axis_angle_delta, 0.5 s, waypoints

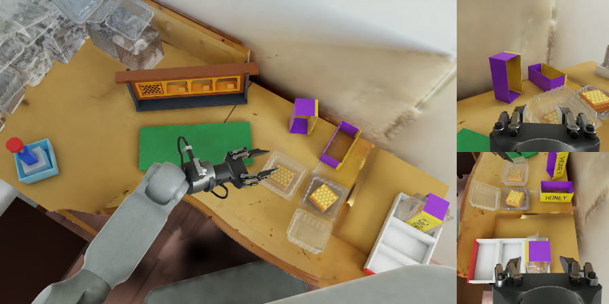R 207 -544 201, 37 35 -86, 71 -70 2, 67. L 456 -187 69, 13 -93 -34, -99 -13 0, 51. Camera 115 8 1083, 36 -9 -93, -25 -97 0

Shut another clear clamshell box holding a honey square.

right position: 0.0 0.0 0.0; gripper: 6.6
left position: 0.3 -0.3 -1.5; rotation: 0.46 0.83 0.32 0.4; gripper: 5.1
